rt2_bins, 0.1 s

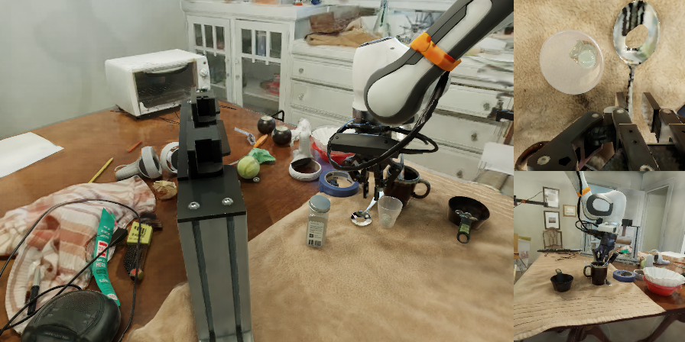R 491 -162 43, -15 2 -99, 99 -6 -15, 22. Camera 391 529 499, 45 -73 -52, -86 -52 -1

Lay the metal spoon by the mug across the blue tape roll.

0 127 128 125 128 128 128 189
